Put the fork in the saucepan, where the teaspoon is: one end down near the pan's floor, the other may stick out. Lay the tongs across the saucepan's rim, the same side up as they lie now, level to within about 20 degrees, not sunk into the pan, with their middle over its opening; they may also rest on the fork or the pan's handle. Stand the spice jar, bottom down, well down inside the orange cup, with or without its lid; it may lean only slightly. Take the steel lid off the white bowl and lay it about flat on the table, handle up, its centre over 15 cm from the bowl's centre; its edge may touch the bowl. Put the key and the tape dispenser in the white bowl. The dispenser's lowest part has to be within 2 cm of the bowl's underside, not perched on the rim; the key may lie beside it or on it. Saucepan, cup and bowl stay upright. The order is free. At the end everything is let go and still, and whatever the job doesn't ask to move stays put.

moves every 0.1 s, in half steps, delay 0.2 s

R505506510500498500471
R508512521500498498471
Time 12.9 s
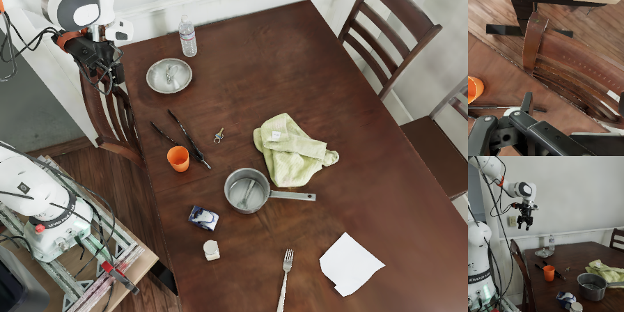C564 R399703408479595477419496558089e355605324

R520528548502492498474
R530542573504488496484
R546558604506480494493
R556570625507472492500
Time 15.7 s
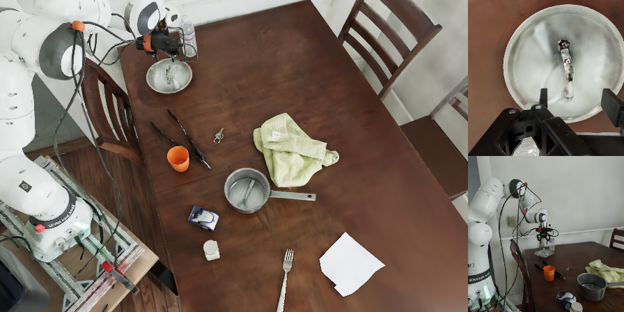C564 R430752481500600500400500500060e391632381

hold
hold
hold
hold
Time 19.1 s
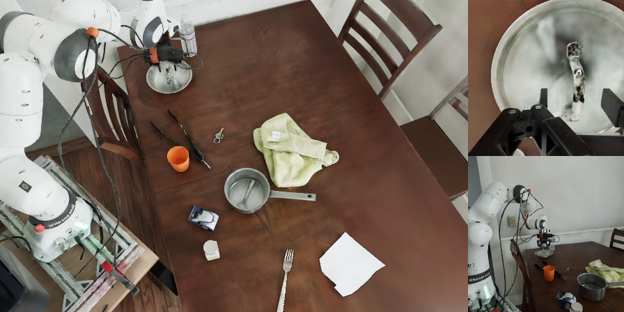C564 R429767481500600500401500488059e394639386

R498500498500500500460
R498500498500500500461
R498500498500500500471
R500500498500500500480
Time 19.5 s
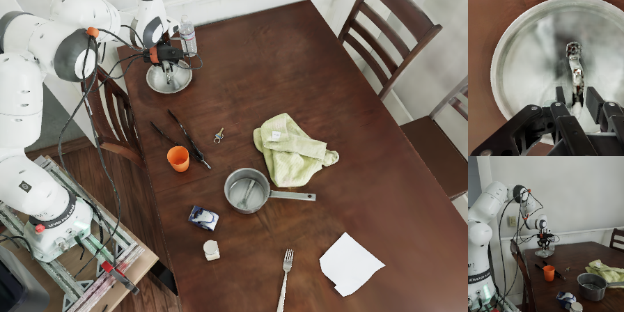C564 R429767481500600500401500488025e394639386

R500500498500500500488
R500500498500500500488
R500500498500500500488
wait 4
R500484498
R500468498
R521434490
R542402481498502500490
R587410461498508502490
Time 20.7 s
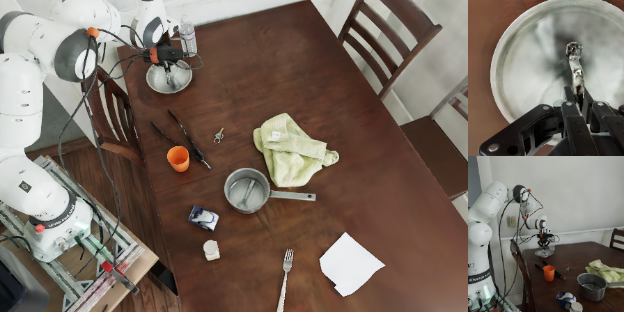C564 R430766481500600500401500488012e394639385

R625430446498512502490
R649462438498516504490
R658486436498520504490
R651500444498520506490
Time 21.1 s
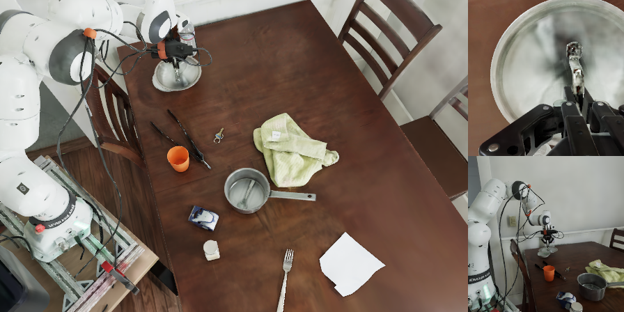C564 R443757476502600501400502491012e396635380

R640508457500518506490
R612520477500514506490
R589530491502510506490
R552534508502506506490
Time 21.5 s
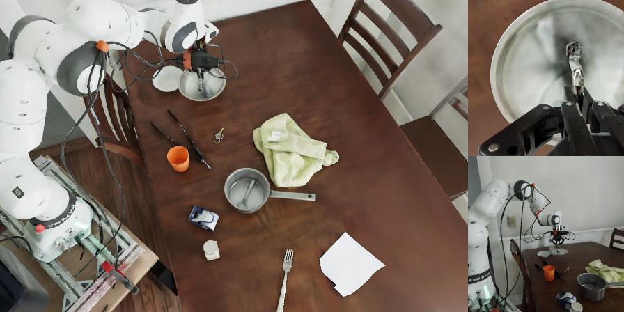C564 R468757463502600499400503501012e404637377

R523534520502504506490
R506518527
R502504528
R502492528
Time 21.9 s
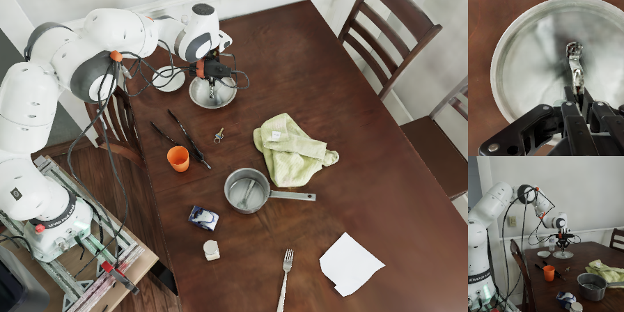C564 R476764459501600499400501505012e409642377

R502488526
R502488526
R502490520
R501496508
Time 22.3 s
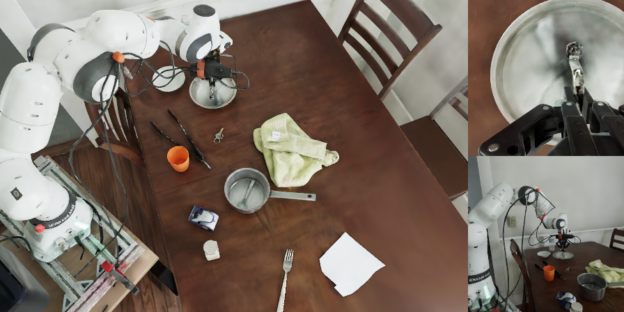C564 R476764461501600500400501505012e409644378

hold
R502502496
R502502496
hold
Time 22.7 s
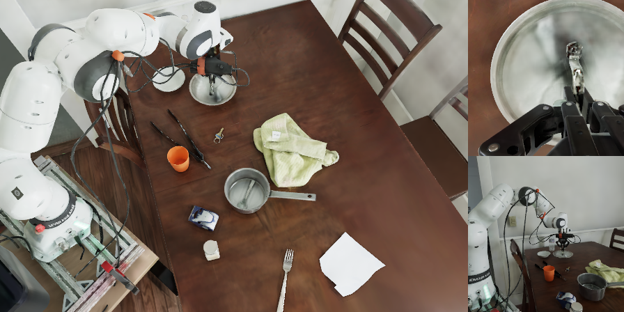C564 R476763463500600500400500505012e409645379

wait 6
R498514500
R498528500
R498538500
R500540500
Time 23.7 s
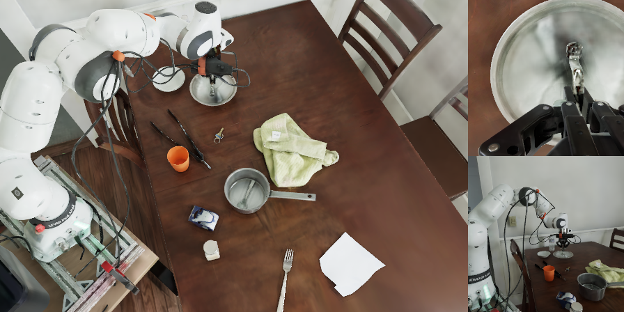C564 R477764463500600500400500505012e409645379

R504532504
R508526507
R509522509
R509522509
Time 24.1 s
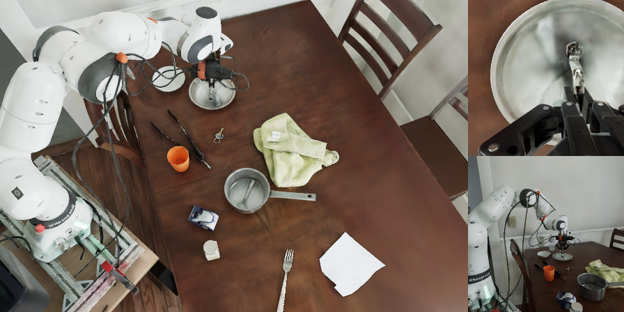C564 R475769462498600499400498505012e410647380

R509524509
R509524509
R509520509
R509514507
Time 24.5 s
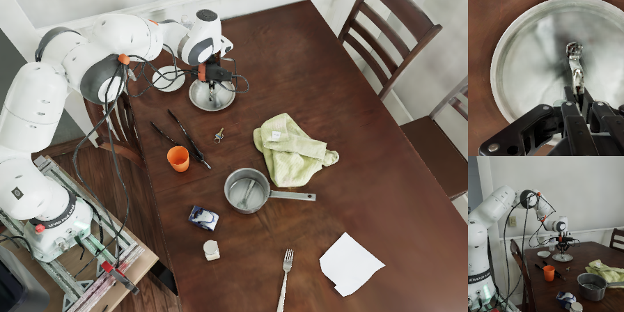C564 R475771462498600499400498505012e411649380

R509510507
R509506507
R509504507
R509504507
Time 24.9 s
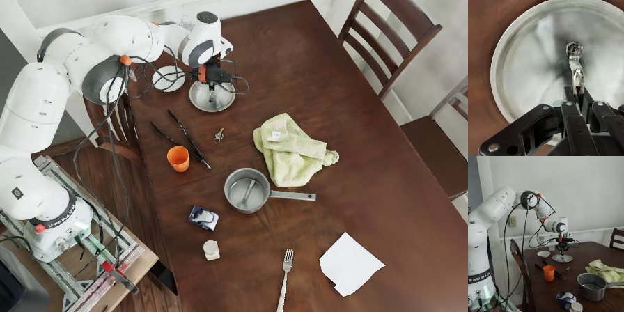C564 R475773462498600499400498505012e411650381

R508506505
R504506502
R502504502
hold
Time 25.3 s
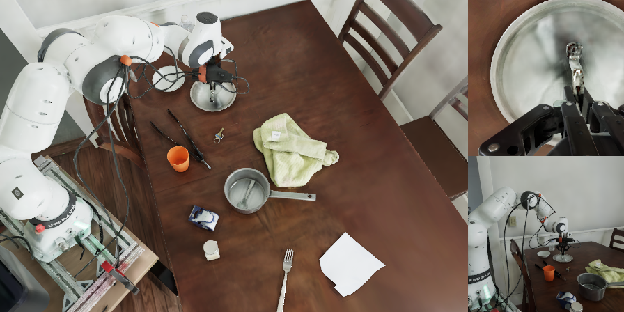C564 R476773463499600500400499505012e411650381

hold
hold
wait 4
R500500498498498500538
R500498498498498500538
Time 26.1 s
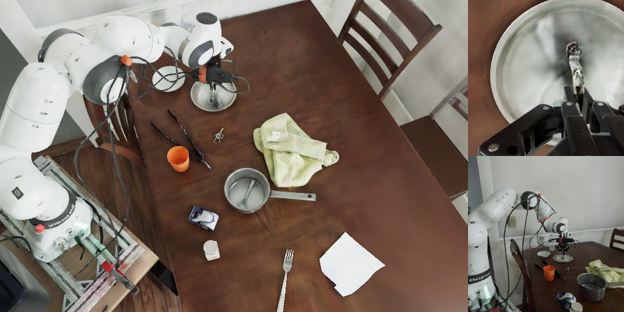C564 R476773463500600500400499505012e411650381

R500498498498498500537
R498502496498500500528
R496504494498500500519
R494504494498500502511
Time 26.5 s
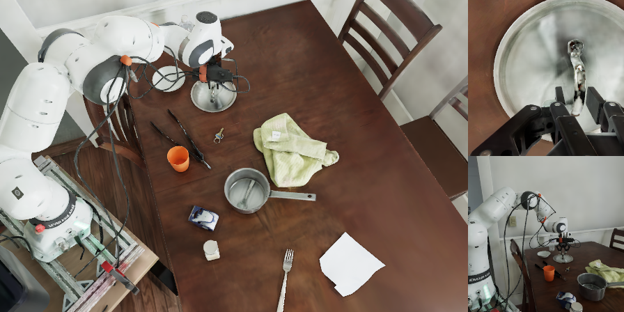C564 R477773464500600501400500505035e411650381

R494504494
R496504496
R498502496
R498502498
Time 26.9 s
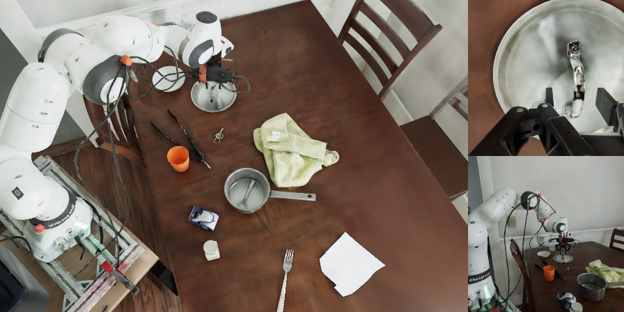C564 R477773463500600500400500504050e411650381

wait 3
R500478500
R500456500
R507428466500508500500
R513406431500516500500
R517420385502532500500
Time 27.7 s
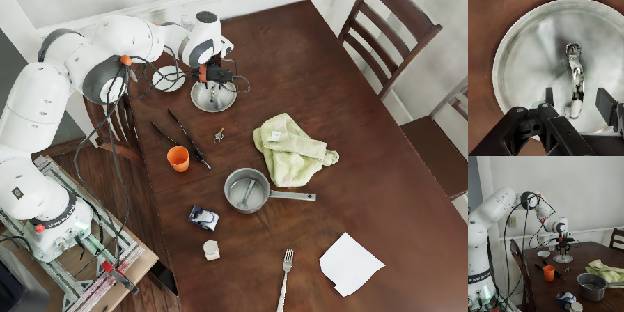C564 R477772463500600499400500505050e411649380

R516442351502546502500
R509466332504556502500
R507482332504562502500
R500492346506558500500
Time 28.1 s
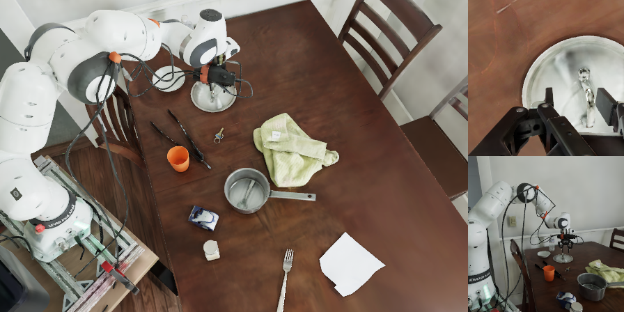C564 R483762449501600498402501519050e409640374

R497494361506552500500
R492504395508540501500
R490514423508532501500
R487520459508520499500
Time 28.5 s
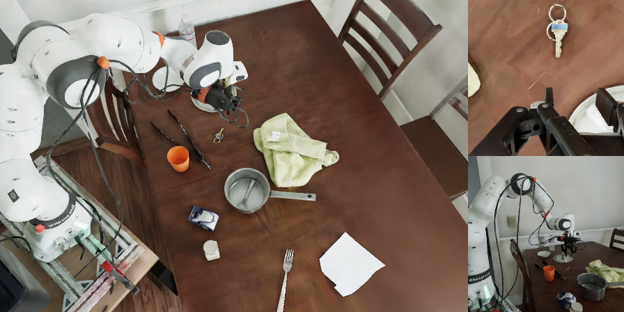C564 R487763425500600497411501545050e408632366

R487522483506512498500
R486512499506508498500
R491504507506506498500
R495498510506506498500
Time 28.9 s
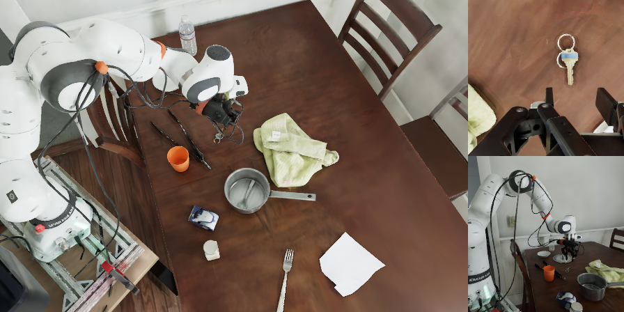C564 R486767416499600497415501552050e408631364

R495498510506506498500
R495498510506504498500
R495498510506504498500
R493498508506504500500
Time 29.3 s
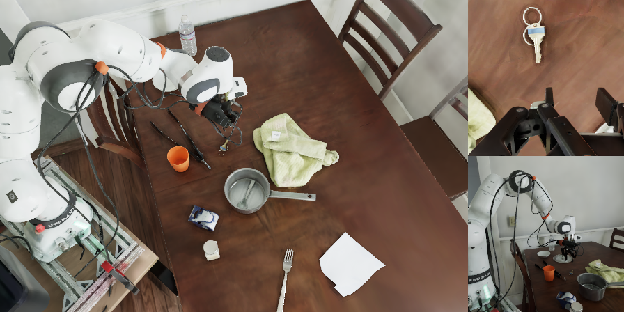C564 R486767416499600497415501553050e408631364

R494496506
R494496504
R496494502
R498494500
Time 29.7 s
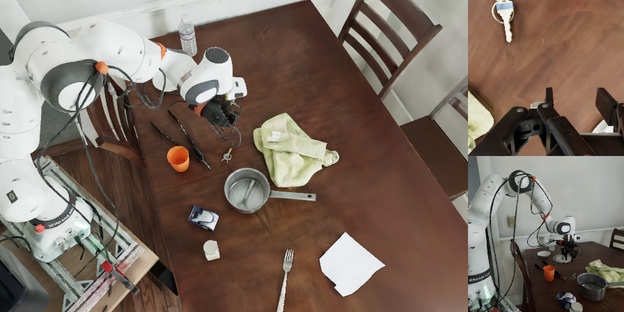C564 R486767417500600499416500555050e408631364

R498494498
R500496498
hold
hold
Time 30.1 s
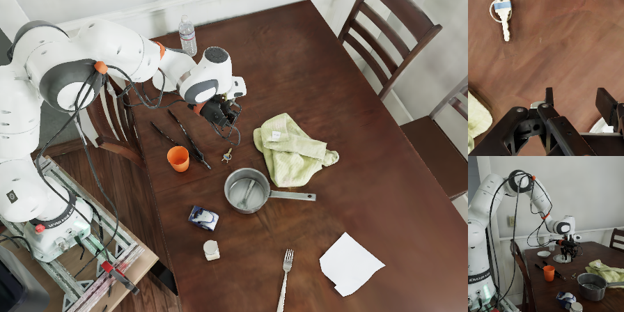C564 R486767418500600500416500555050e408630364

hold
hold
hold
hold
